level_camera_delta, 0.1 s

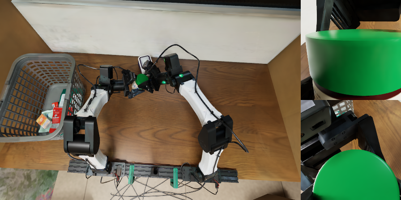R -27 662 389, -86 49 14, 27 21 94, 68. L -37 694 390, 94 27 21, 22 -1 -98, 79. Camera 908, 2 92 40, 100 -2 0

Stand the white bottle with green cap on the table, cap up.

R500498500501500501493 L500502499499500500518
